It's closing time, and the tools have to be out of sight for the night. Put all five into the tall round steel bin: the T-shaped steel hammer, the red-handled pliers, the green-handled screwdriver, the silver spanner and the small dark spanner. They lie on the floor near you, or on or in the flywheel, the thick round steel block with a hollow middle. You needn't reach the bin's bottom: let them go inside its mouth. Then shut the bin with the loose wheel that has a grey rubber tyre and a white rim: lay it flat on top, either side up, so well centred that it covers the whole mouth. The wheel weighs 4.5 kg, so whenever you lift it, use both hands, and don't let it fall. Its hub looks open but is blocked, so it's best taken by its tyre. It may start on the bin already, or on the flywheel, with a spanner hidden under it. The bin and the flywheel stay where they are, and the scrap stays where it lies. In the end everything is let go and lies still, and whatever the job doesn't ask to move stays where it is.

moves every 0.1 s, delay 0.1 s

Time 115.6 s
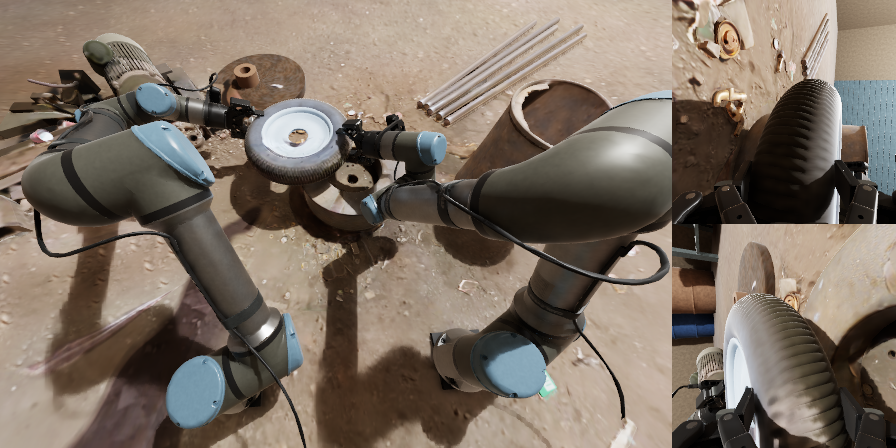C564 R503651399433549556538587469074 L440653421592535515535406507075

R533473497 L532472497
R532473497 L531473497
R532473497501499500490 L531473497
R533473497 L532473497
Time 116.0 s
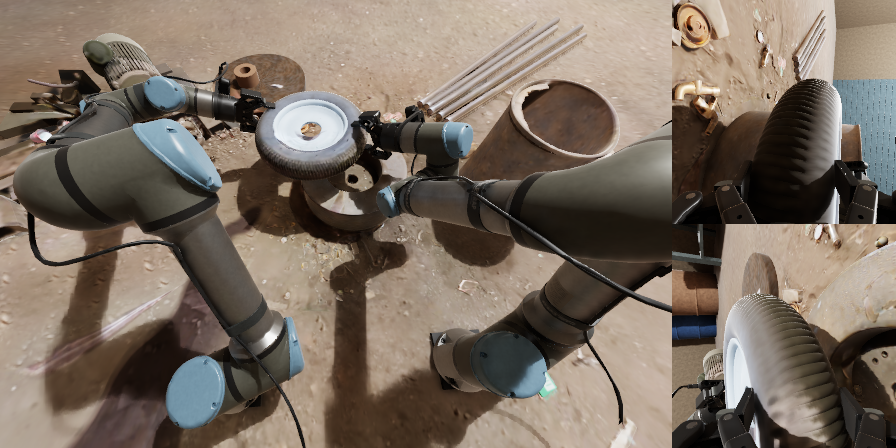C564 R515643397433549556538587469074 L451644420592535515535406507075

R533472497 L532472497
R532472497 L532472496
R532472497 L531473497
R533473496 L532473496
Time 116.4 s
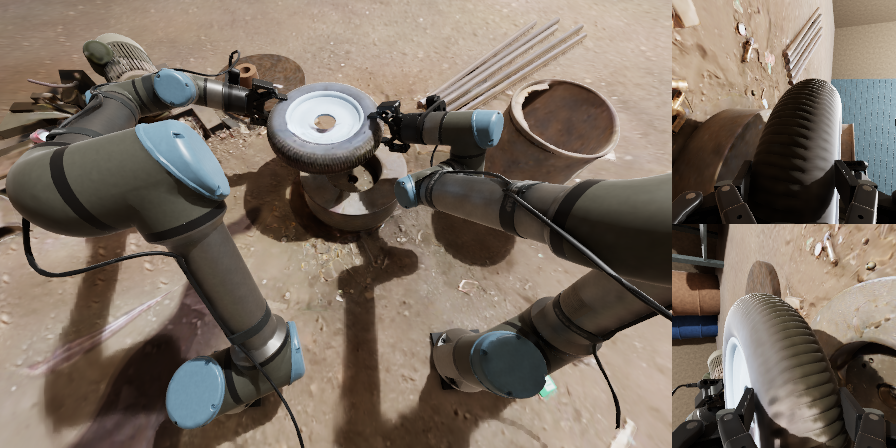C564 R526634396433549555539587470074 L462636419592536515535407507075

R533473496 L532473497
R533472497 L532472496
R532472497 L531473497
R532472497 L531472496
